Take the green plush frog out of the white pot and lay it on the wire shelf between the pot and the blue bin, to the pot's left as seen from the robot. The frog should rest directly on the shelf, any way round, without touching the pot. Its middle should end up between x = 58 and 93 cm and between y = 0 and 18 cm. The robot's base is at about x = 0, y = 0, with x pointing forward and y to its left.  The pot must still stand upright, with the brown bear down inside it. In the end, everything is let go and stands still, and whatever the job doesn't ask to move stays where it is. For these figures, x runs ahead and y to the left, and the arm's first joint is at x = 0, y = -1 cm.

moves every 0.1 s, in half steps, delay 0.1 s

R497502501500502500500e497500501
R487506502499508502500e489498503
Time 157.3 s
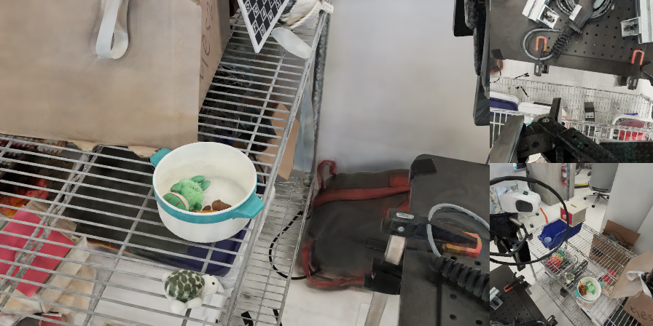C544 R536561330516599501489503401088e639463305

R471512506500518504500e477494507
R452522511498530508500e460490513
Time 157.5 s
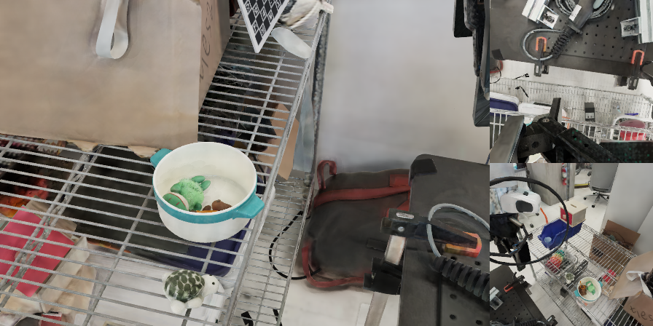C544 R535562331516599501488503401088e638463306

R433530516498544511500e440488518
R417540523496554511500e422486526
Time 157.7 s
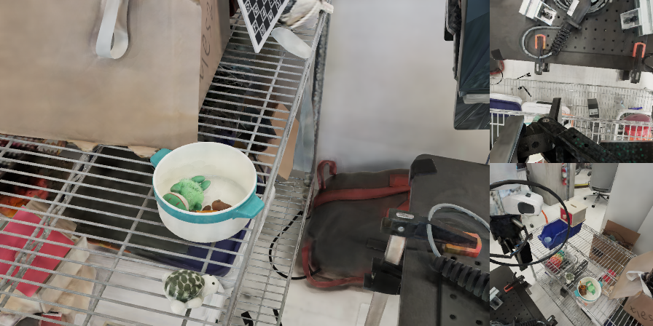C544 R533563331514599501481503402088e636462306

R404548529496566511500e406486530
R393558537495574513500e392488534
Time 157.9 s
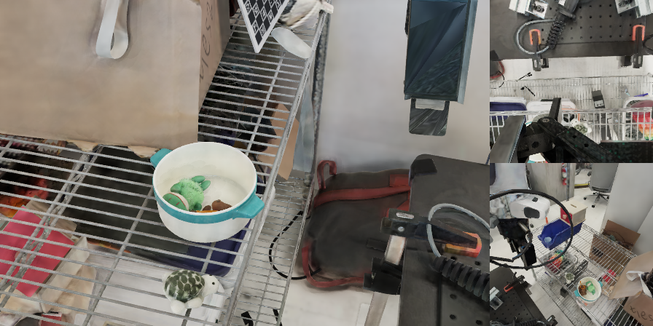C544 R528566333511599499468502405088e632462307

R385566546495582513500e380492539
R383576557495588513500e372498541
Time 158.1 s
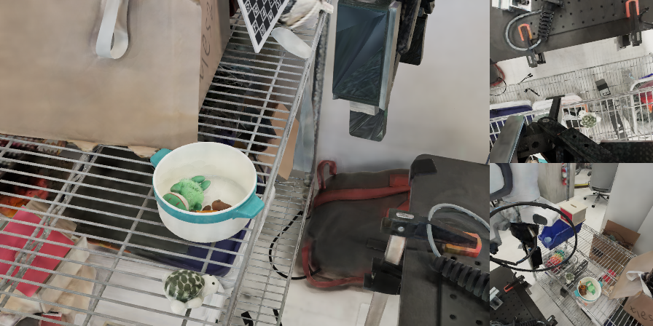C544 R521570335507600497452500412088e626461310

R384584567494594510500e366506542
R386590575496598511500e362514542
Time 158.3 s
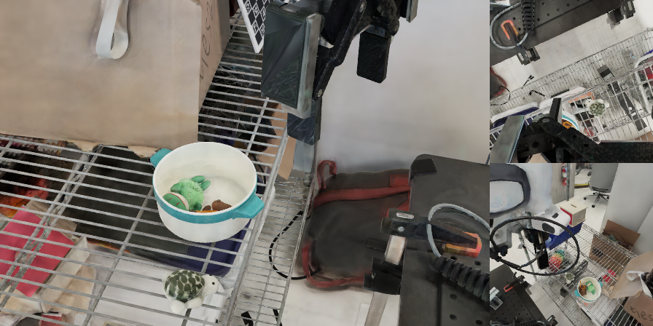C544 R513576339502600495434498425088e618460312

R390596584496602511500e361522544
R399602594498602511500e364530543
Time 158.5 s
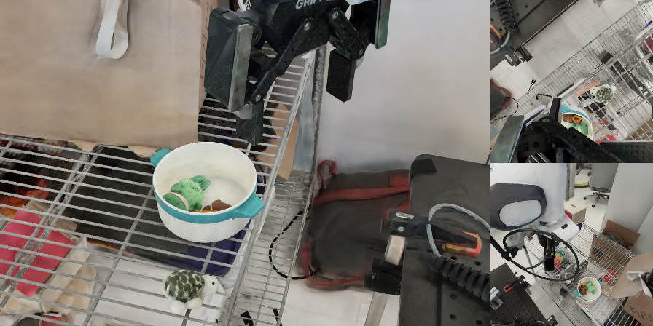C544 R506582344497600494418495443088e609461315

R409604600498602511500e366538542
R420604604500600512500e373544539
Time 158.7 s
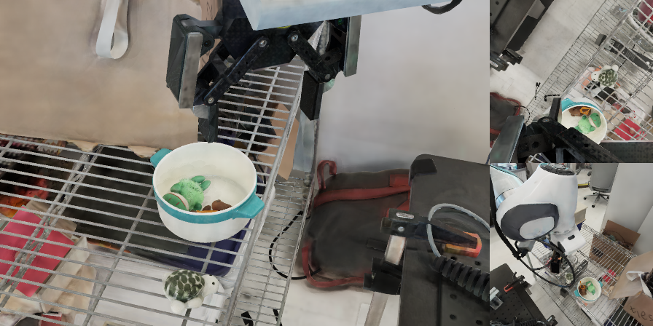C544 R500590351493600496406492466088e600463318

R430602603500596512500e381550537
R440598599503590511500e390552533
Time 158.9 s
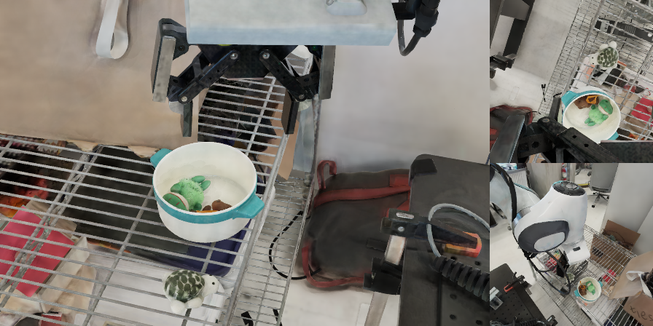C544 R495597359490599498401489490088e591466321

R450590593503582511500e399554529
R457582589503574511500e413552526
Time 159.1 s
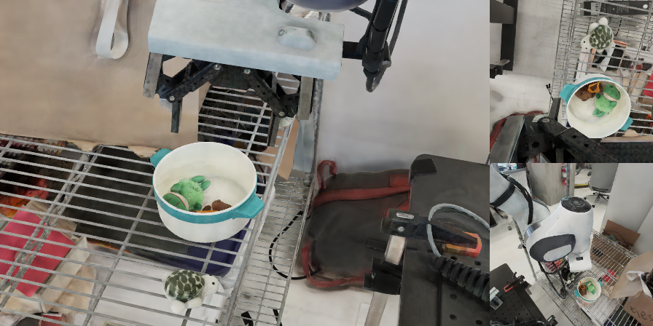C544 R492605366487599501402487512088e584469323

R467570580503566511500e425548521
R473558570504556509500e439542517
